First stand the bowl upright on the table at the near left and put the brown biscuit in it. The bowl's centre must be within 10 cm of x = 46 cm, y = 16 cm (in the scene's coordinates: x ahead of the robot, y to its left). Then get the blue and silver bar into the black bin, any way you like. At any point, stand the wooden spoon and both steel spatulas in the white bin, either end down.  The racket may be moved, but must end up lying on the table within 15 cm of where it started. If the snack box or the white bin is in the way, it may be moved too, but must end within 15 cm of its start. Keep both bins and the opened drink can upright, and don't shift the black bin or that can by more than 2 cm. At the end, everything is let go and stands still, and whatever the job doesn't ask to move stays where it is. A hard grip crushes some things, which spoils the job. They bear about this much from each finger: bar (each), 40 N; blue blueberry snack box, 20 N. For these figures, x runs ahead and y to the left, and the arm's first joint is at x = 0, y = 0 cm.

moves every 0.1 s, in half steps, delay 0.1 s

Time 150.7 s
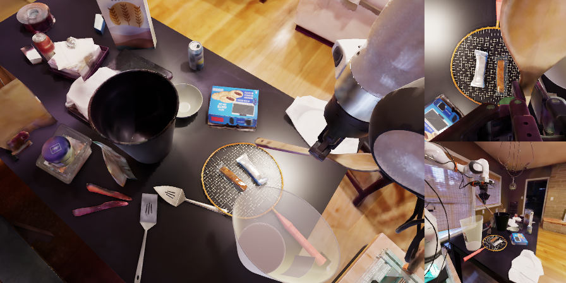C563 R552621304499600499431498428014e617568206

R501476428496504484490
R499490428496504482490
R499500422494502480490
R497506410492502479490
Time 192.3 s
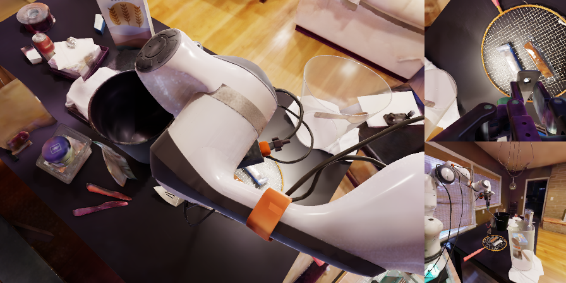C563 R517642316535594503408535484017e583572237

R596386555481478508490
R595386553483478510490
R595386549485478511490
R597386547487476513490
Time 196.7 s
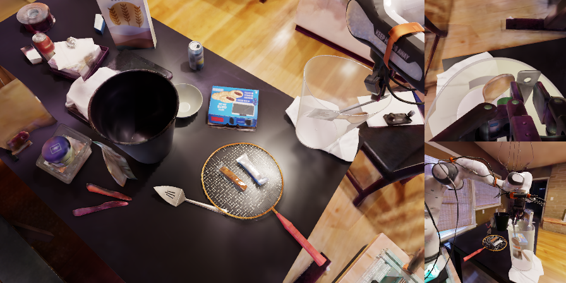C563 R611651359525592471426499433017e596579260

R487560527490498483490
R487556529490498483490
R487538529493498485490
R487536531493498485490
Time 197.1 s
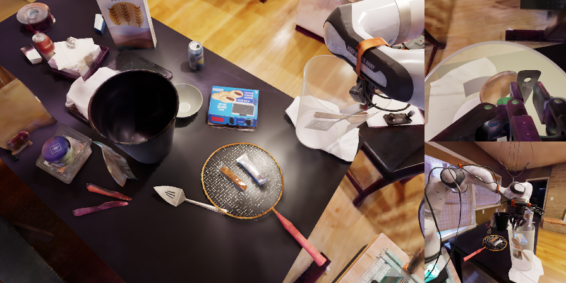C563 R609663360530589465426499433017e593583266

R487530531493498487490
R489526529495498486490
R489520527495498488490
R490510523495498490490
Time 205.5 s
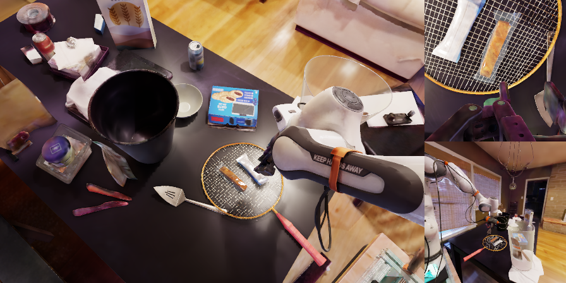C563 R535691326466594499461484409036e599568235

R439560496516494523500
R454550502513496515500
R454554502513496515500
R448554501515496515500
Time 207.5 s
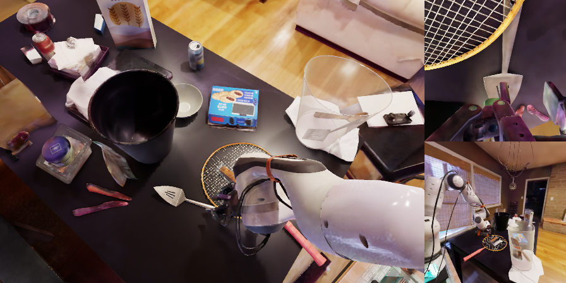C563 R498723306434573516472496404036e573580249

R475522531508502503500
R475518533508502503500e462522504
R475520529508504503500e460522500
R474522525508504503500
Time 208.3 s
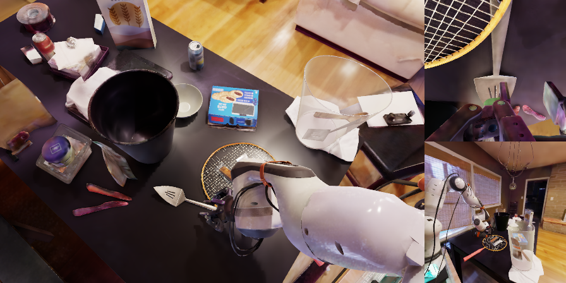C563 R493727304432571517472497404036e568583248

R489512535506504501500e474518500
R487510533506504501500
R487510531504504502500
R489510531
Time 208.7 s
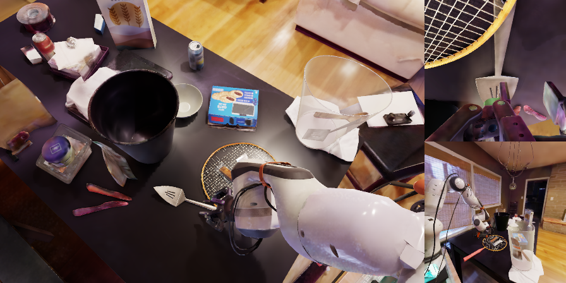C563 R493727305431570518472498404036e567583248

R491510527
R494508519
R497506508
hold
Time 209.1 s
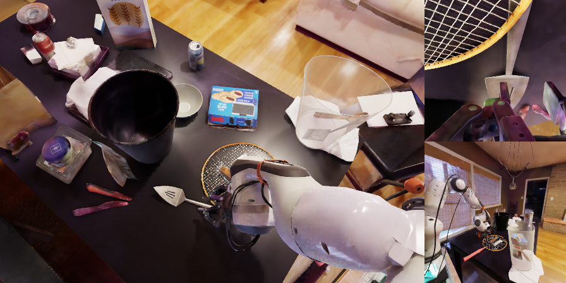C563 R492729308431570520470499404036e565585249

hold
R500496498
R502496500
R502496500
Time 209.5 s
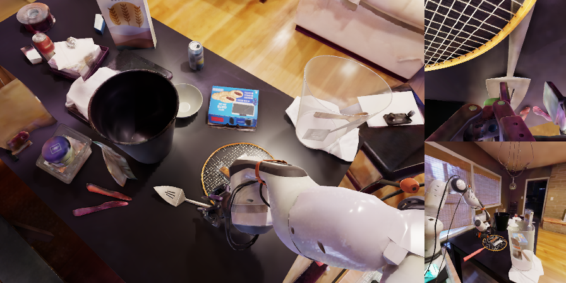C563 R492729308431570521471500404036e564585249

R502496498
R502496498
R502496498
R502496498
R502496498
R502496498
R502496498
R502496498
R502496498
R502496498
R502498498
R504500498
R504500498
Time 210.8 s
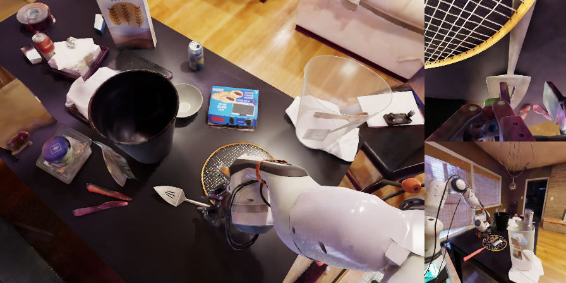C563 R491729308431570521471500404036e565585249

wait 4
R496506502
R492510505
R491514507
R487520509
R483524512e465522495
R481528514e459526494
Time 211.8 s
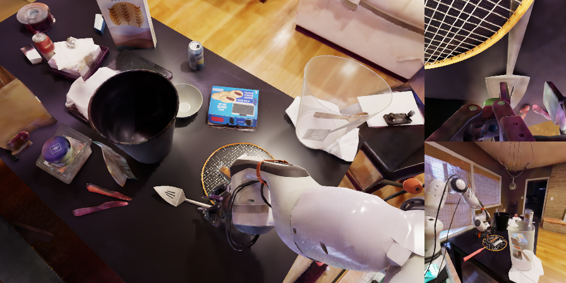C563 R492728308431569521471500404036e564585248

R479534514
R477534512
R479536514
R481536516
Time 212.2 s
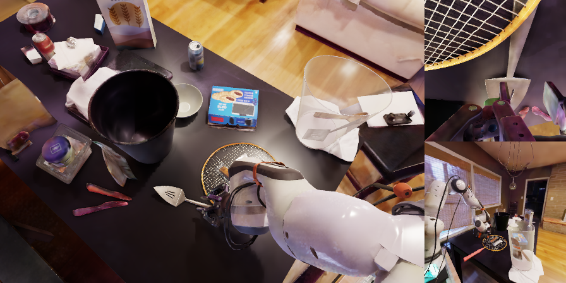C563 R491730309431569520472500404036e562587248

R481538516e453534494
R481538516e451536491
R483534514
R483536510
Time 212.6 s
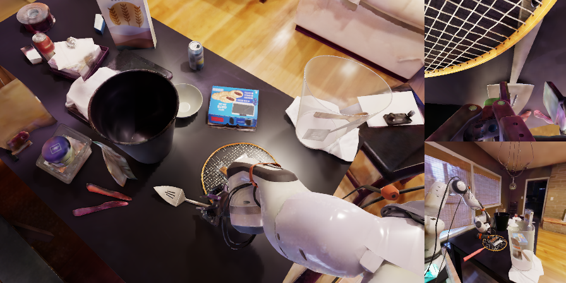C563 R490733310431569520472500404036e559589247

R485536511
R487532513
R489532513e461532490
R489534511e458532486
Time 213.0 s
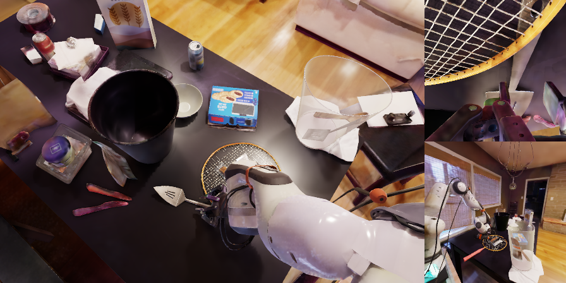C563 R489735310431569520472500404036e556591247

R489534509
R486536505
R487536509
R489534511
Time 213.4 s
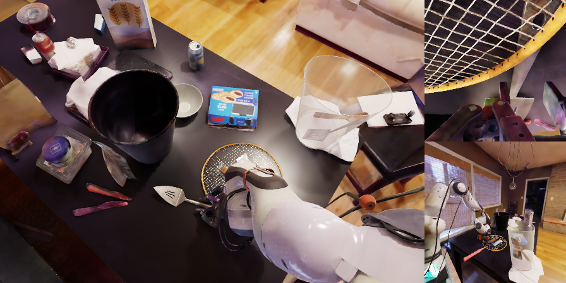C563 R489737309431569520472500404036e554592245

R489534513e461536488
R489534513e458536484
R489536509
R489536507
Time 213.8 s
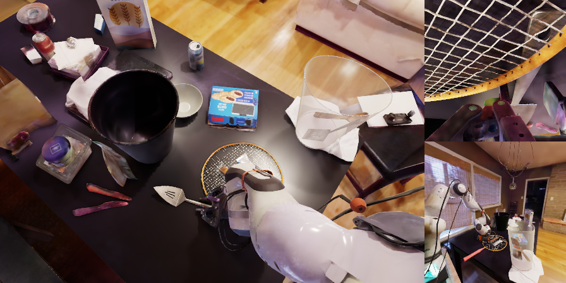C563 R489739310430569520472500404036e552594245

R500500500500500500500
R500500500
hold
hold
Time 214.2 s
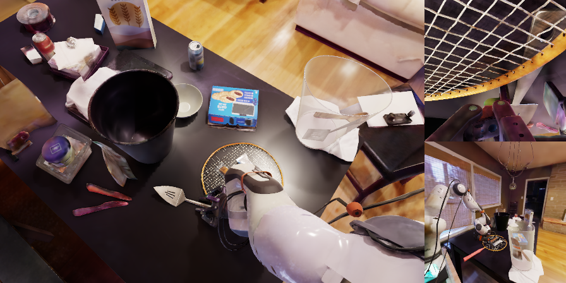C563 R489739310430569521472501404036e551595244

R498502496498500500464
R498502496498500500464e500500504
R498502496498500500466e502500504
R498502498498500500476
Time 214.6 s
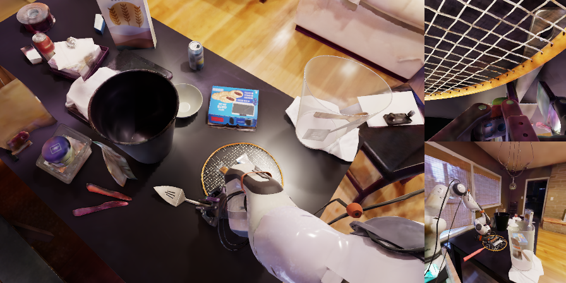C563 R489739310430569521472501404020e551594243

R498502498498500500486
R498502498498500500488
R500502498500500500488
R500502498500500500488
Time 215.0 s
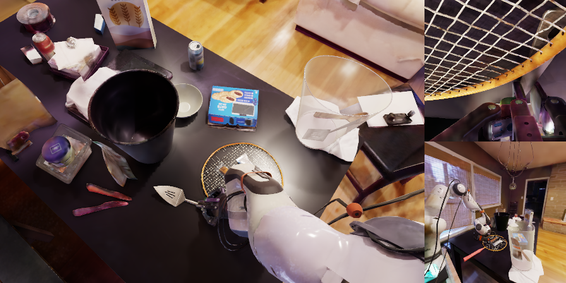C563 R489739310430569521472500404013e551594243

hold
hold
hold
hold
hold
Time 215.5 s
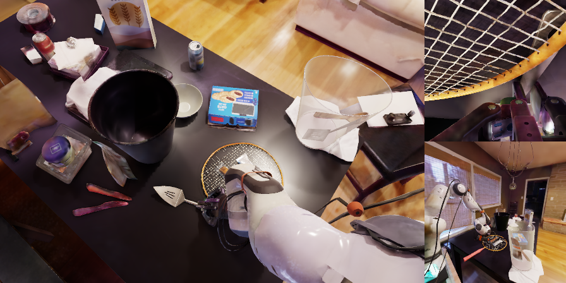C563 R489739310430568521471500404013e551594244

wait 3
R491502493
R481502486
R470500481
R464500477
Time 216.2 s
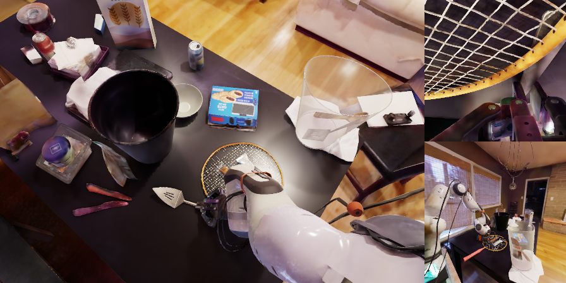C563 R488739309430568520472500404013e551594243

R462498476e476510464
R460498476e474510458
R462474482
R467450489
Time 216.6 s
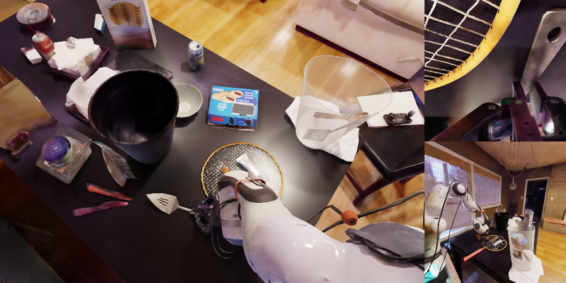C563 R483739303429568519474500404013e550594241

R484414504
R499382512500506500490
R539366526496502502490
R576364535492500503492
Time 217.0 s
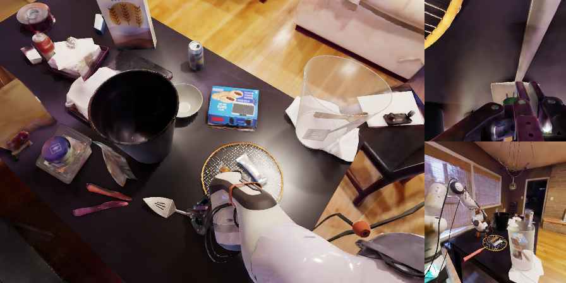C563 R481731303431569520474501404004e554590237

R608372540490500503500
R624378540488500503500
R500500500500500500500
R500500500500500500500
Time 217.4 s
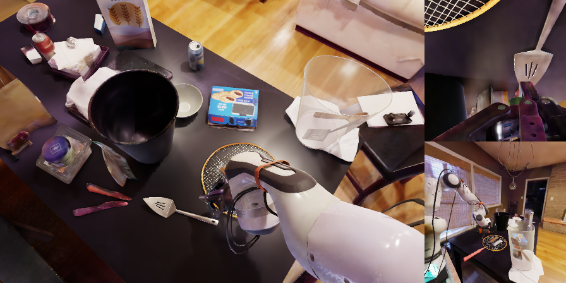C563 R493714311431570518475500403000e567579238

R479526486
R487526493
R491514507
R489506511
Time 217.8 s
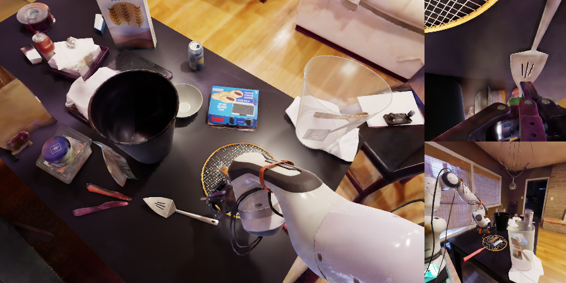C563 R493715308431570517476499403000e569578238

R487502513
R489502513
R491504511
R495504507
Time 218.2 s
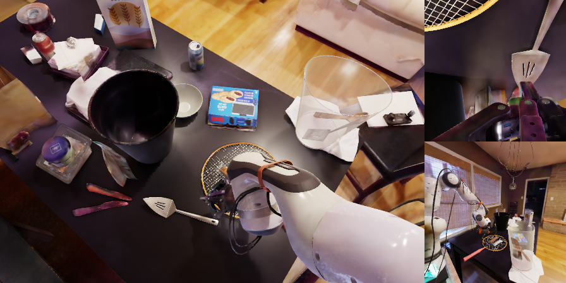C563 R493715309431570517476500403000e568579238

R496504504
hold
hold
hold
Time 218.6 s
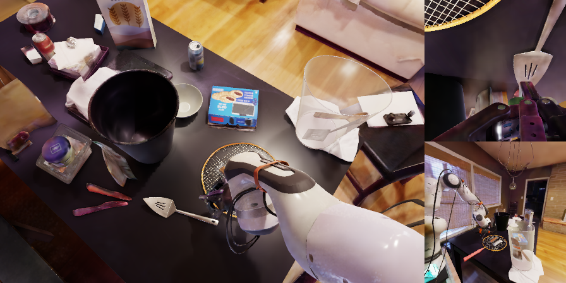C563 R492716310431571517476500403000e567580238

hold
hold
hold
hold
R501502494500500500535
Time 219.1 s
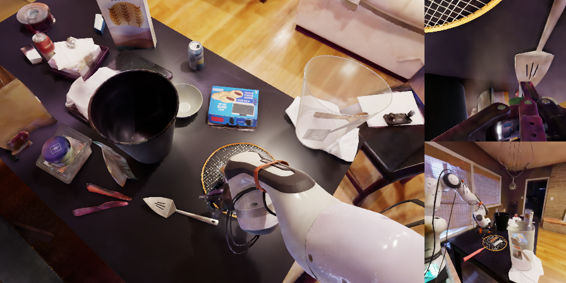C563 R492716310431571517475500403000e567580238

R503508490500500500535
R505512487500500500533
R509516485500500498524
R510520483502498498515
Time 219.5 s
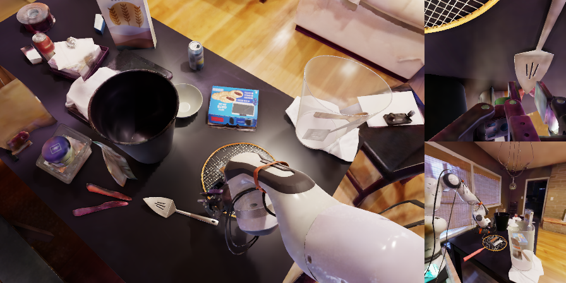C563 R492716309431570518474499403025e566580238

R512520481502498498506
R512520481
R512520481
R512518481
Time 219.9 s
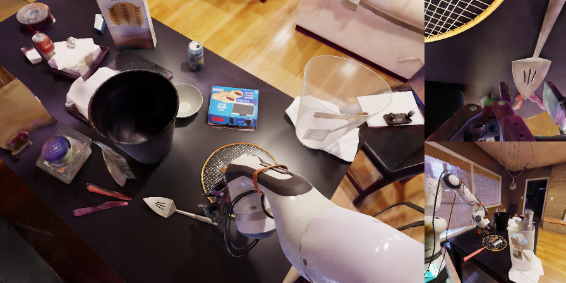C563 R492719308432571518473499404036e565581238

R510514483
R510514483502496498505
R510516481502496498505
R510518481
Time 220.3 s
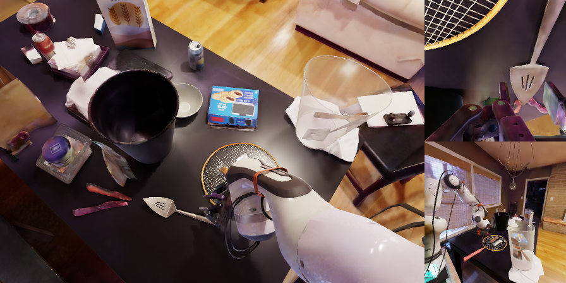C563 R493721306432571518473499404039e564581237

R510520479
R510520479
R510520479
R510520479502498500500
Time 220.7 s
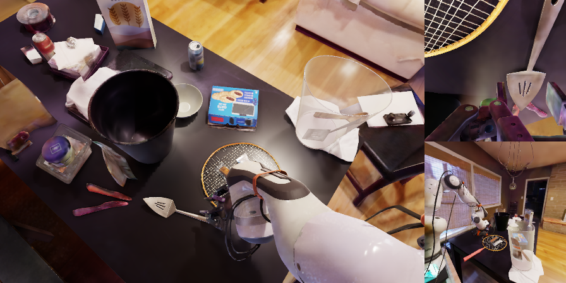C563 R494723305433572519472499404041e563582237

R510520479
R510518479
R510518477502496498500
R510518479
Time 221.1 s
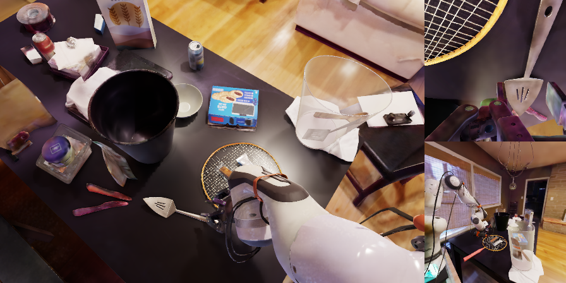C563 R495725303433572519471499404041e562582237

R510518477
R510518479e489504487
R506520481e485508487
R503522486
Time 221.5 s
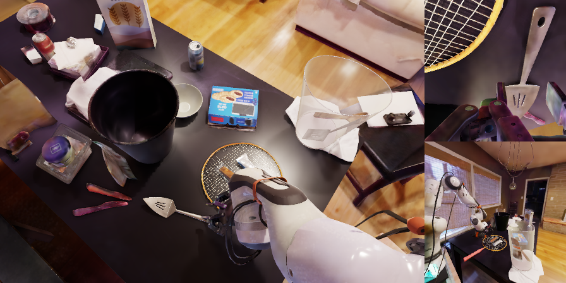C563 R495727301434572519471499404041e561583236

R501524490
R501524492
R500524496
R496522498504498498500
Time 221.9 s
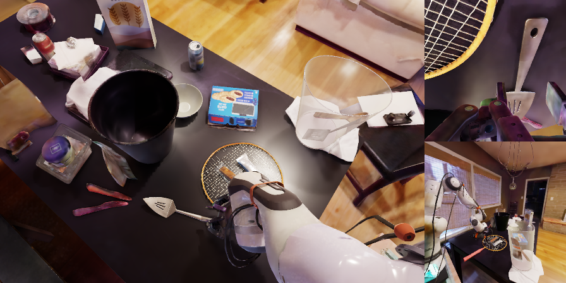C563 R495730299434573518472498404041e559585235

R494522501
R492522501
R492524501e471522487
R494522499e473520487
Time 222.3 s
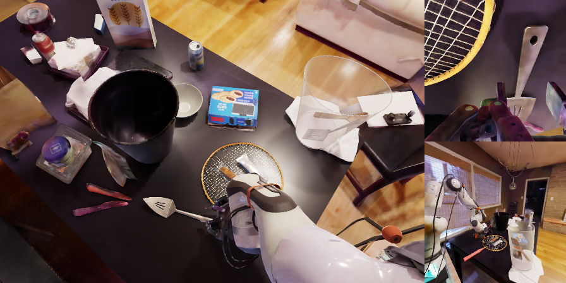C563 R494732299434573519471499404041e556586235

R494524501
R494526501
R494526503
R496526504
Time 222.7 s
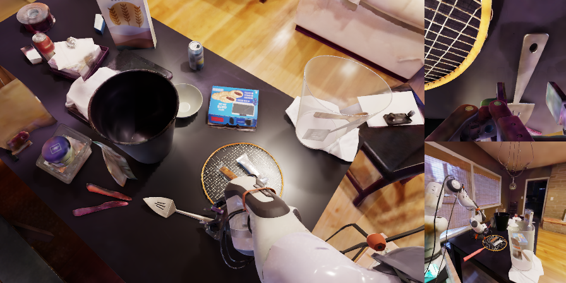C563 R493735299434573519472500404041e553589233

R498520504
R498522502
R498522500e477520490
R500520500e479518488
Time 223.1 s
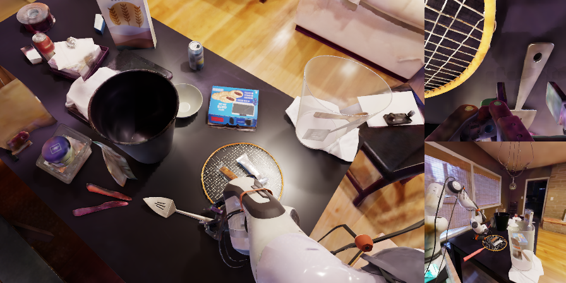C563 R493737299434573519472500404041e551591233

R500522500
R500524498
R500524500
R502524500
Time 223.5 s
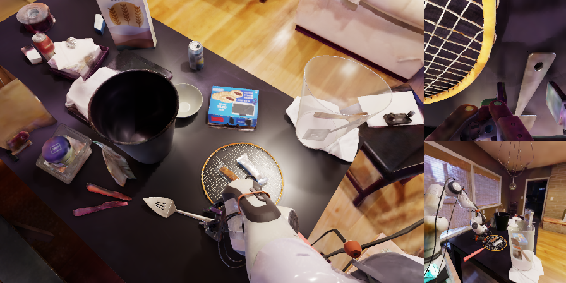C563 R493739299434573519473501404041e549593232

R502524500
R500500500
R500500500500500500500
hold
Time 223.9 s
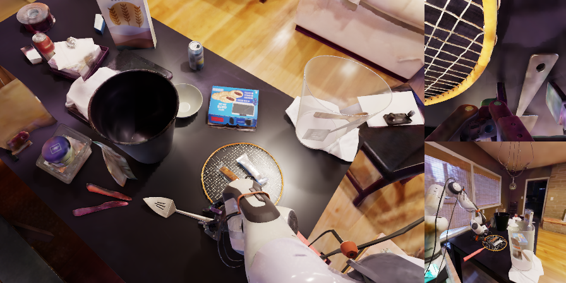C563 R492740300434572520472500404041e548593232

hold
R502502498500500500460
R502502498500500500460
R502502498500500500462
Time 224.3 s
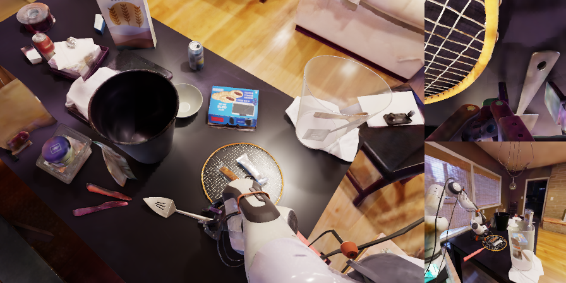C563 R492739300433572520472501404034e548593232

R504502498500500500471
R504502498500500500481
R504502498500500500485
R504502498500500500485
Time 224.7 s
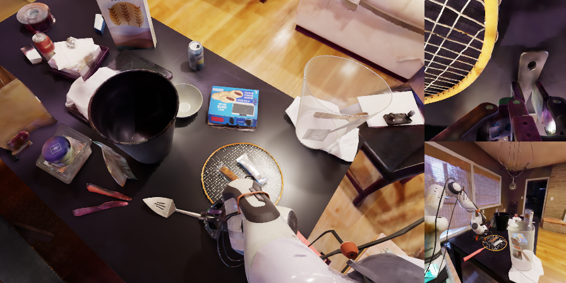C563 R492739300433572520472500404015e548593232

R504502498500500500485
R504502498
R504502498
R504502498
R504502498
R504502498
R504502498
R504502498
R502502498
R502502498
R502502498
R502502498
R502502498
R502480498
R502458498
R514426503500498498490
R525396510500498496490
R547368526498498496490
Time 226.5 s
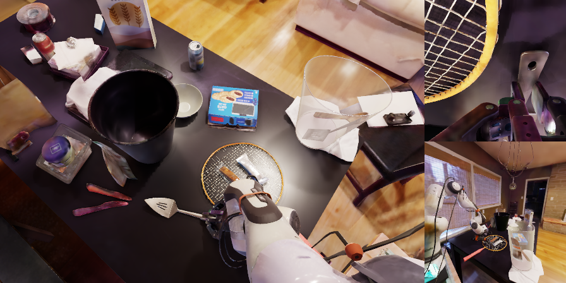C563 R494738300435573520473502404015e551591231

R568352536496500498490
R584346540496502498490
R592346541496502498490
R596346539
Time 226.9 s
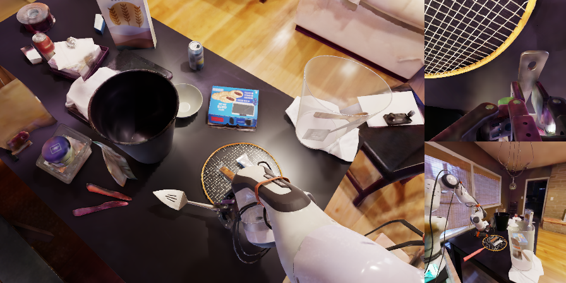C563 R505723305439577518474503403015e565580233

R594346541496502502490
R597348543500506502490
R597350545504508504490
R597352549509514505490
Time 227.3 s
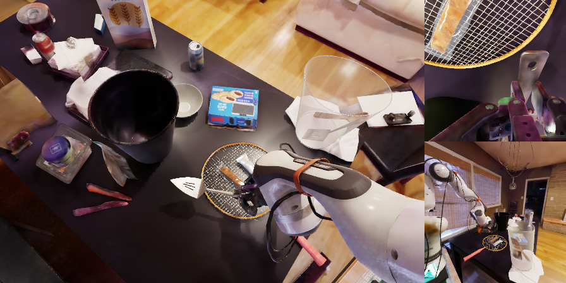C563 R521707311444581517475503403015e588570234

R599352551511516507490
R568382538511514509490
R570380540513516509490
R577376547517518506490
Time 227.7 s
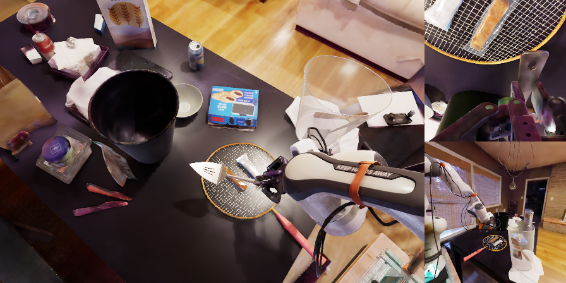C563 R535694317446581521470505405015e613567231

R592366560516520498490
R569386552514518501490
R573382549512516499490
R575376551507514493490
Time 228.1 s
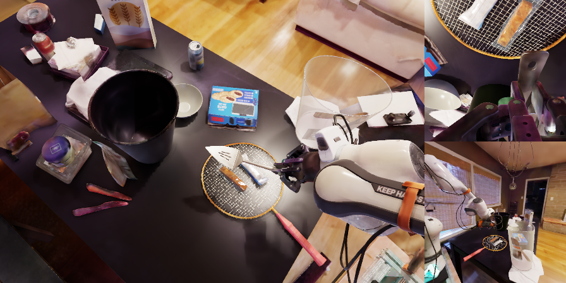C563 R546681322449581528464509407015e623568219

R586362558503514488490
R565382552503512490490
R568372558501512488490
R572368559496510482490
